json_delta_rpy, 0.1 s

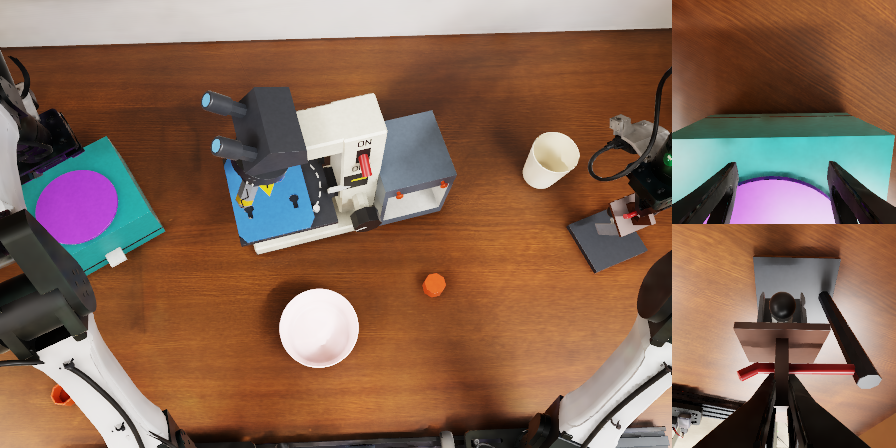R 323 -421 157, -17 -7 -98, 34 -94 0, 8. L 451 452 118, 22 10 -97, 51 -86 3, 58. Camera 24 44 888, 37 -3 -93, -4 -100 1

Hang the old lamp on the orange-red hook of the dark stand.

{"right": {"grip": 0.00}, "left": {"position": {"x": -0.2, "y": -0.2, "z": -3.0}}}
